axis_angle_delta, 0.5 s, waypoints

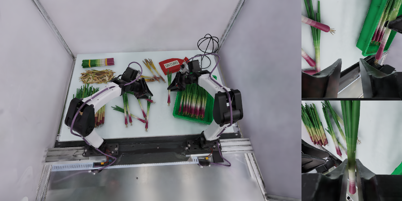R 335 -124 132, 27 70 -67, -12 -66 -74, 13. L 287 11 141, 25 -62 -75, 9 -75 65, 34. Camera -169 13 963, 45 -1 -89, -5 -100 -1

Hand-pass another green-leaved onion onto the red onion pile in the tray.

right position: -1.0 -7.6 -0.2; rotation: -0.96 0.25 -0.13 27.5; gripper: 1.1
left position: 0.4 4.2 -2.6; rotation: 0.95 0.16 0.26 28.3; gripper: 3.4
